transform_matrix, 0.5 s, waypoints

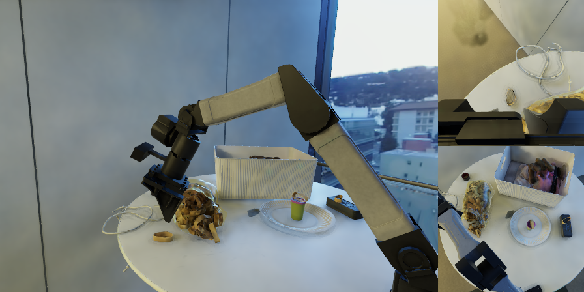R 460 183 73, 28 34 -90, 77 -64 0, 58. Camera -42 478 336, 74 -66 -16, -66 -75 3
matrix: 0.575 0.768 0.282 0.460 0.689 -0.640 0.340 0.183 0.442 -0.001 -0.897 0.073; gripper: 0.058

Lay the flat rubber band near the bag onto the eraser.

matrix: 0.589 0.754 0.289 0.470 0.680 -0.656 0.327 0.196 0.436 0.004 -0.900 0.019; gripper: 0.051
